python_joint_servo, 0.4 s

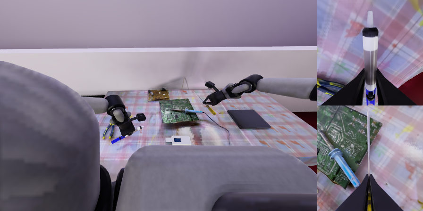R joints -62 70 -71 -100 67 33 -22, 498 -251 126, 35 42 -84, 61 -78 -14, 3. L joints -66 73 -90 -127 49 58 -8, 306 231 63, 2 -1 -100, -85 -53 -1, 18. Torso joints 260. Base. Camera 60 60 547, 69 1 -72, 1 -100 0
right.servo_j([-1.088, 1.218, -1.235, -1.744, 1.178, 0.572, -0.381])
right.gripper.move(0.003)
left.servo_j([-1.145, 1.279, -1.568, -2.223, 0.851, 1.012, -0.145])
left.gripper.move(0.018)
torso.move(0.260)
base.move(0.000, 0.000, 0.000)

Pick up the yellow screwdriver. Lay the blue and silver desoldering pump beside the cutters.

right.servo_j([-1.008, 1.403, -1.352, -1.994, 1.131, 0.120, -0.464])
right.gripper.move(0.000)
left.servo_j([-1.048, 1.251, -1.398, -2.036, 1.376, 1.027, 0.203])
left.gripper.move(0.003)
base.move(0.000, 0.000, -0.001)
